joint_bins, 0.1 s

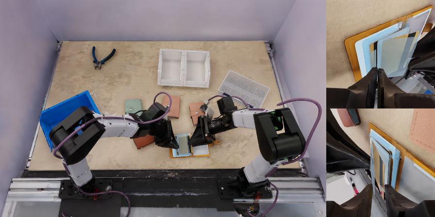R joints 13 95 35 -18 -58 16, 181 -109 41, -8 85 -53, 3 -53 -85, 17. L joints -49 101 47 -2 22 -61, 172 -43 28, 4 -65 -76, 7 -75 65, 0. Camera -162 10 959, 48 0 -88, 0 -100 0

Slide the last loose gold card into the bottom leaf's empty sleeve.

127 127 130 123 131 126 55 128 128 128 128 128 128 0
